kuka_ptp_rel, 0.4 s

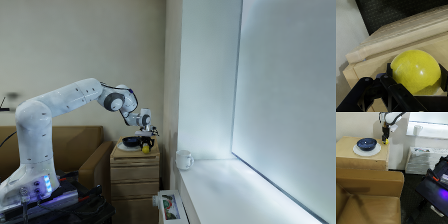R joints -11 65 26 -71 -31 129 -6, 737 87 220, 0 0 -100, -43 90 0, 63. Camera -205 -846 709, 79 60 -13, 60 -80 1

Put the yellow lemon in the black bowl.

PTP_REL {A1 -0.57, A2 -1.31, A3 0.40, A4 -1.20, A5 0.20, A6 0.05, A7 0.39}
GRIP(23.8)
